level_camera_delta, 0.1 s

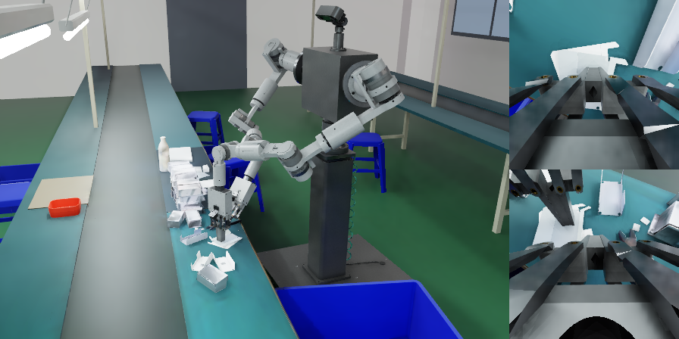R -126 884 1759, -45 77 -45, -72 -2 70, 0. L -133 897 1679, 0 100 0, -77 0 64, 0. Camera 915, 0 34 94, 100 0 0

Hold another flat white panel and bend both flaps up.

R502499498498500499500 L502502500500499499500
